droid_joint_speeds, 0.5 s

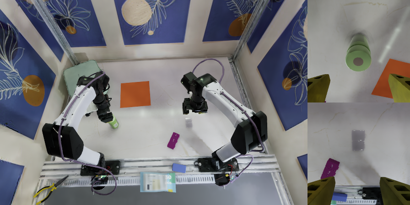R joints 28 87 78 -81 0 28, 232 -187 147, -1 0 -100, 0 -100 0, 56. L joints -10 86 76 -81 0 -118, 249 258 148, -1 0 -100, 95 31 -2, 75. Camera -161 -7 925, 51 2 -86, -2 -100 -4

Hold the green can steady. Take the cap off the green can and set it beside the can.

[0.00, 0.00, 0.00, 0.00, 0.01, 0.00, 0.05, 0.00, 0.00, 0.00, -0.01, 0.00, -0.01, 0.19]
